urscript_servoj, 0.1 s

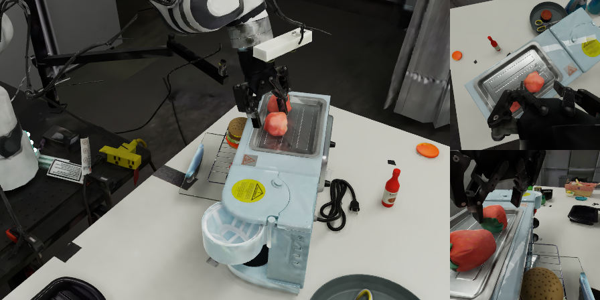R joints 21 14 16 -121 -42 142 -97, 530 331 232, 39 -13 -91, -26 -96 3, 77. Camera 931 -453 860, -43 64 -63, 83 55 -1
servoj([0.3625, 0.2473, 0.2867, -2.1083, -0.7315, 2.4788, -1.6877])
rq_move(32)

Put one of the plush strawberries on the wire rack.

servoj([0.3572, 0.2896, 0.2825, -2.0821, -0.7413, 2.5190, -1.6843])
rq_move(29)
